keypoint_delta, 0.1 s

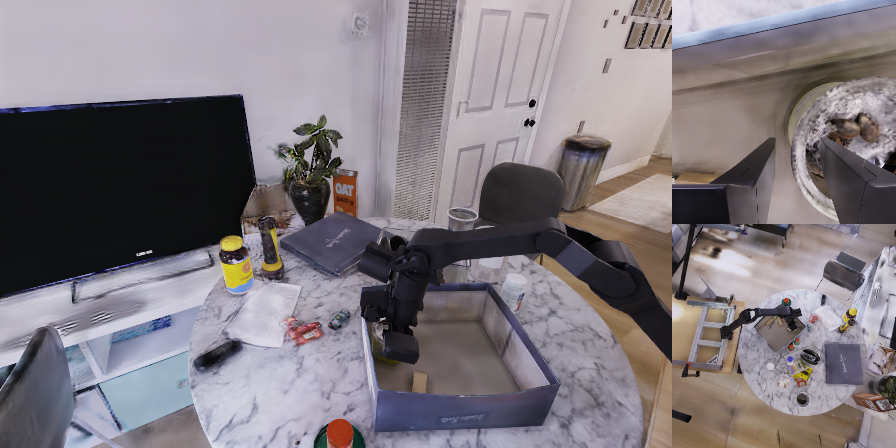R 109 536 487, -17 98 3, 14 0 99, 26. Camera 599, -1 46 89, 100 1 0

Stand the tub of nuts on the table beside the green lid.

R500500500500500495501500504
